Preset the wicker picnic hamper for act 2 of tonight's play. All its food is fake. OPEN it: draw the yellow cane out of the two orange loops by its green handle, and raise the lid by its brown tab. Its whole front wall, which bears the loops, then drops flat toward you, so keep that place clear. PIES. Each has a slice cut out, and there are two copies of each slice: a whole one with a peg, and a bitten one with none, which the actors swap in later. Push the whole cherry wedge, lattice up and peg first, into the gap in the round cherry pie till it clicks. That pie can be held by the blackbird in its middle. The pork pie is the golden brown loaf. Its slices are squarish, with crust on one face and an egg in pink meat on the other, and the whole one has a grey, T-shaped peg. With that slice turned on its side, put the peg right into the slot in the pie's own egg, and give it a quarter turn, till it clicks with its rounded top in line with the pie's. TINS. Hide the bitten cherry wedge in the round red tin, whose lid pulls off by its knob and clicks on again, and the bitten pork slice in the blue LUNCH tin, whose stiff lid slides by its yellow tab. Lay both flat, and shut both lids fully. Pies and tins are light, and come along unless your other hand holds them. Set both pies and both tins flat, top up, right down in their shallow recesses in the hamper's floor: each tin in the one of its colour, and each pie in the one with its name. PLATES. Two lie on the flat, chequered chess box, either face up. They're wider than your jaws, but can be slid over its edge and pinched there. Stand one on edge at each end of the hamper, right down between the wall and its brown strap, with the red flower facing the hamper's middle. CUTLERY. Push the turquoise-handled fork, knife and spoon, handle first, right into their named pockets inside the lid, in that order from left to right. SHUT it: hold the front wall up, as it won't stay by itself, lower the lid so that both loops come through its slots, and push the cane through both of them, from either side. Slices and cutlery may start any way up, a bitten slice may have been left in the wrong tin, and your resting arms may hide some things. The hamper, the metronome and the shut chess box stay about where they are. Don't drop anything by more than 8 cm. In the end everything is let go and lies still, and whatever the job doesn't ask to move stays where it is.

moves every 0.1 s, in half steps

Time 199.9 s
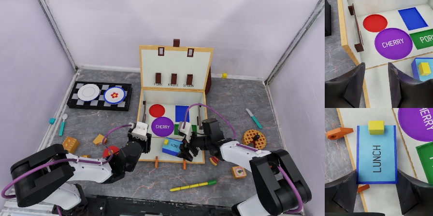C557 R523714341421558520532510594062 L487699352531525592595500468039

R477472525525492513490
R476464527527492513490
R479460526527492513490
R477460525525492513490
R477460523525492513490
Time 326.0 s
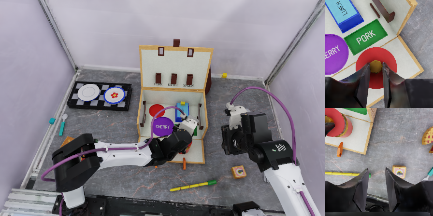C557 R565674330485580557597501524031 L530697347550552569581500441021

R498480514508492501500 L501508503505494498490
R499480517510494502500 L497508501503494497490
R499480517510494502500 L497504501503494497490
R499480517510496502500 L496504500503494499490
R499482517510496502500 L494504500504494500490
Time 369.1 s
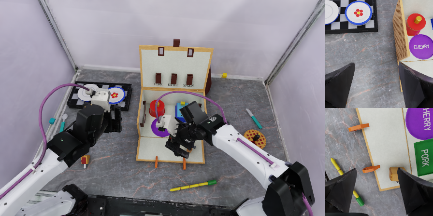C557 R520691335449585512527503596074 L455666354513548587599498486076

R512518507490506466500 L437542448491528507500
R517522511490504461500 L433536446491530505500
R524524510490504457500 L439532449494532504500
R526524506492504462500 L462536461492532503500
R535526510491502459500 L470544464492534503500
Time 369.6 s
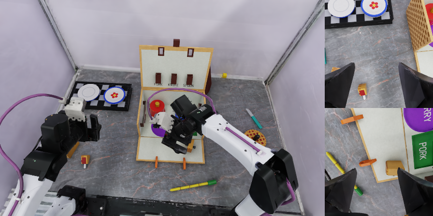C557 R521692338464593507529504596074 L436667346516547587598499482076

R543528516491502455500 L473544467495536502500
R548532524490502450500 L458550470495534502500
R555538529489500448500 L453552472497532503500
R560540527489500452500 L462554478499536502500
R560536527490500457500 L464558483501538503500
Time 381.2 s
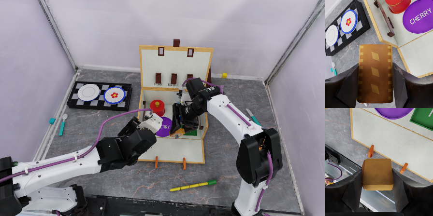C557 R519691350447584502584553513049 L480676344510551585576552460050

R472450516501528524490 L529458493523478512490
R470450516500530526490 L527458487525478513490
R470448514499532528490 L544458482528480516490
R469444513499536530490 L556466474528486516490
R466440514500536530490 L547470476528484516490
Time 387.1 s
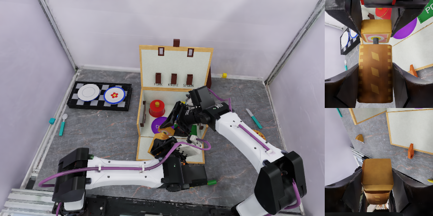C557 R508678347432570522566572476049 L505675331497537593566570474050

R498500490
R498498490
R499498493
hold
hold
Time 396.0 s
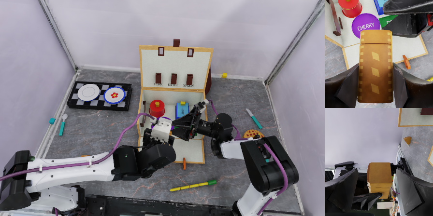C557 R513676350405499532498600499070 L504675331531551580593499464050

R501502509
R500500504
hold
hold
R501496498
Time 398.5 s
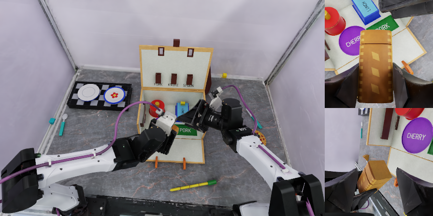C557 R526675356425538554554583515070 L510681342553550568579499439050

R574524442499494441500 L567534526503562497490
R577522434497492440500 L568530524503562497490
R575514434497490445500 L569528522504562495490
R571510432497488449500 L570526520505562493490
R565510438496488457500 L571518521504562491490
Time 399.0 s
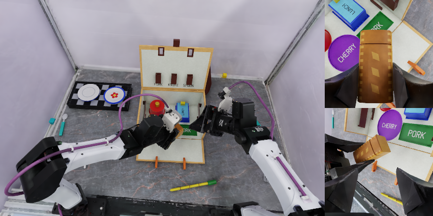C557 R539673347438557554576562521070 L514692349567554550560500420050

R556510443496490464500 L574508524505562489490
R547512450495490470500 L578496530506562485490
R540512456495492474500 L579490533507562483490
R533510462495492481500 L577494530506564485490
R526508468494494482500 L572500525505564487490
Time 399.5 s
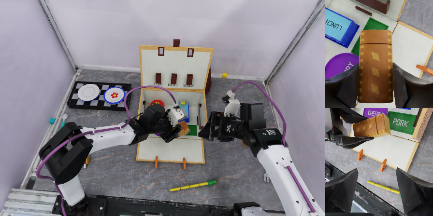C557 R547673341446566552583549525070 L522699358578554530536499407050

R517508475494496489500 L569506522503564488490
R510506482494496493500 L562514517499564491490
R506506490 L556516517499560493490
R503504493 L549516512499554493490
R502502494 L539510501497544492490
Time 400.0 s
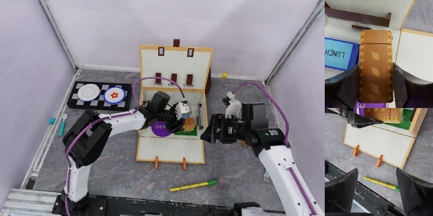C557 R549674339447569550585546526070 L530703367584553511512502401050

R500504494 L535508495497538492490
R500502496 L532506491495534491490
L532504496495530491490
L525506491494524493490
L521508487494520493490
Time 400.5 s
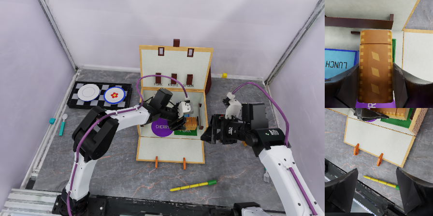C557 R549674338447570549585546525070 L532706370585552503502503400050

L518510484492518492490
L518504484492516492490
L520506484492516492490
L519506486493514491490
L519502486493514491490
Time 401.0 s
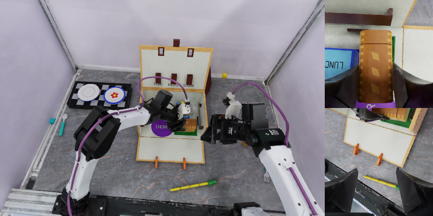C557 R549674338447570549585546525070 L532709369585553501500502400050

L519498486493514491490
L521494487496514490490
L521490487496514490490
L521490487496514490490
L521490487496514490490
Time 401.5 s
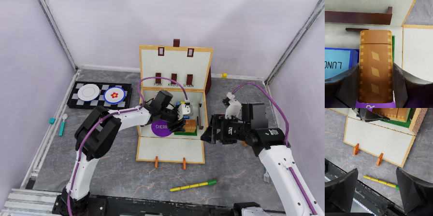C557 R549674338447570549585546525070 L532710369585553500499502400050

L520490489496512490490
L515488491498510490490
L512488492499508493490
L507490494500504496490
L503494497
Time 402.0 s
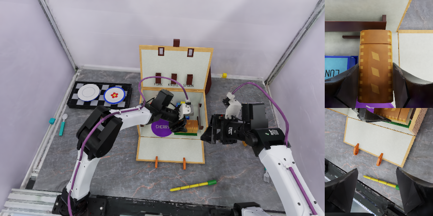C557 R549674338447570549585546525070 L535709368587549495494500400050

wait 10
L498508499
L499514497498500504490
L499522497
L499528497
L497534497
L496534498
L497536497
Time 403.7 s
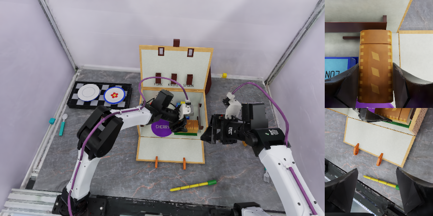C557 R549674338447570549585546525070 L535709368587549495494501400050

L495540496
L495540496
L495536496
L495532496
L497526497
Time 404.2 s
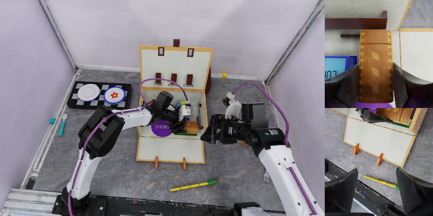C557 R549674338447570549585547525070 L535711368587549495494501400050

L497524497
L495524496
L495524496
L495522496
L497518497
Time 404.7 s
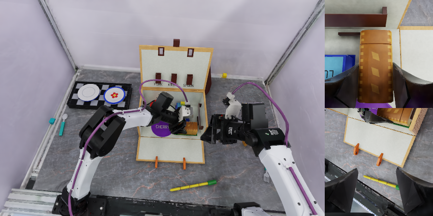C557 R549674338447570549585547525070 L535713368587549495494500400050

L498508499
L498508499
L498508499
L498508499
L498508499
L498508499
L498508499
L498508499
L498508499
L498508499
L498508499499500502514
L498508499499500502512
L496508498497500501512
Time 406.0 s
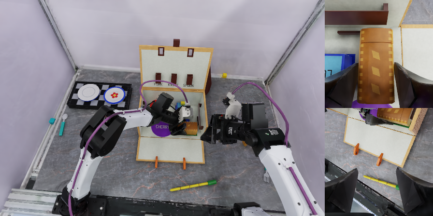C557 R549674338447570549585547525070 L534715368586550495494500400060

L498498495
L492464499
L484438502
L478416502499500497500
L474394500
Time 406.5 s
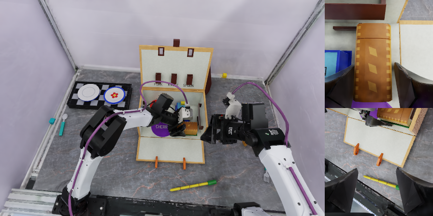C557 R549674338447570549585547525070 L533715367585553494494498400061

L481396505503500493500
L485410509504500491500
L492432508501502492500
L494450504500502494500
L497452503499502493500
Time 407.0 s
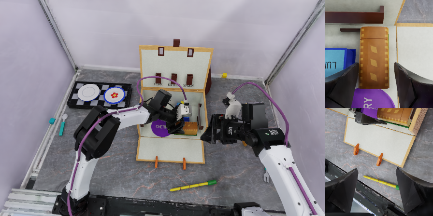C557 R549674338447570549585547525070 L531709367585553495495499400061

L498450506501502492500
L500448506501502492500
L504450506504502491500
L507462505503502493500
L506482500
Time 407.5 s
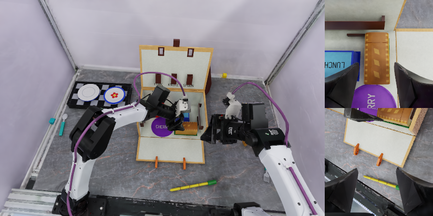C557 R549674338447570549585547525070 L531702368587549495494501400061

hold
L501512498
L498512499
L498512499
L498512499
L498512499
L500512500
L500512500
L500510500
L500510500
R530510506505500493476 L483496493492494508491
R557518513507500488476 L466480488488490512491
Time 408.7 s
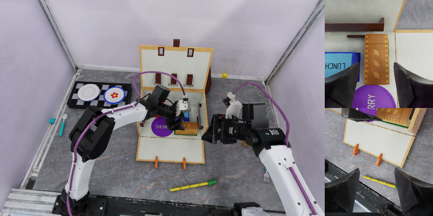C557 R551674339448569550585546525055 L530702367586550494493499400056

R570522514508500486482 L460472488486486514493
R574530514510496482500 L447452487484482517500
R573534511508492480500 L440434488486478518500
R580538511509492478500 L435430484485476522500
R560534506508490482500 L446442489489480517500
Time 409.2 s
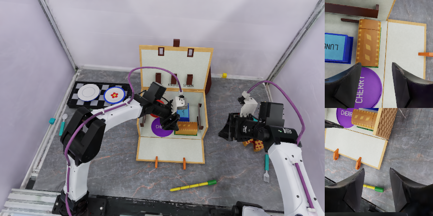C557 R567677344458571557591535524046 L522697364581558494502488401053

R560536506507492483500 L448446489489480517500
R562536506507492483500 L446448490489478517500
R574544509506496481500 L441444491488476519500
R560540506502496484500 L450444495492480514500
R559540505504494484500 L450440495493480512500
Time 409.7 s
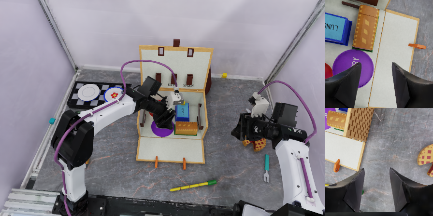C557 R581680347466571561594524525046 L514690362576565497513480403053

R564538507504496484500 L447444491492480514500
R578542511505498483500 L442446489489478517500
R562538506504498486500 L452452491492482514500
R558538507504496484500 L450450490492482514500
R562536508504496484500 L445454486491480516500
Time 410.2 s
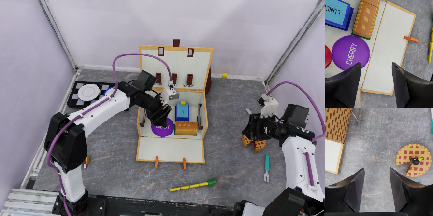C557 R595684350474571565596514523046 L507684360571570498523475406053

R576540510505498483500 L437450485488478519500
R554538505503498488500 L448456489494482515500
R554534505503498488500 L441454486491480516500
R556532506505498489500 L432456481488476519500
R547532502502498490500 L438460483490478518500
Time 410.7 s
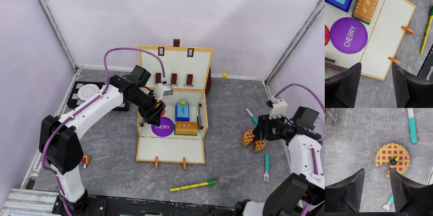C557 R607688352481571568597506521046 L500679359566575499533470410053

R549534503501500492500 L430456482490476520500
R543528505502498490500 L424456479486474522500
R533534505501498492500 L413460475483470525500
R524540504 L407462474480468528500
R507536505 L403470468479468530500
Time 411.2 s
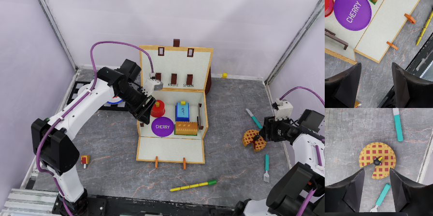C557 R617693354486571569598501519046 L487673357556583500550466420053

R495540502 L403474466479468530500
R491536496 L402484466479468530500
R490530494 L402488466479468530500
R490524492 L403492466479468530500
R489522489495496502500 L405496467481470531500
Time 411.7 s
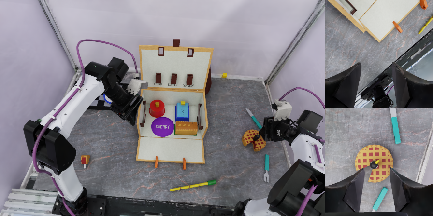C557 R618695356487570570598499519046 L472672353543590497569465436053

R488522488495496502500 L405502467481470531500
R488520488495498502500 L403508466481470531500
R490514492 L401518463478470532500
R493506495 L400528459475470533500
L402538455473470534500
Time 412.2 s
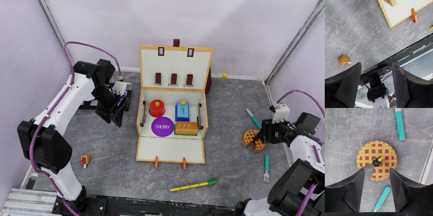C557 R617698354485571568598501520046 L457675351531595493583470454053

L402542455473470534500
L404546456474470532500
L403550458475472533500
L428536464480480526500
L431538467483482525500
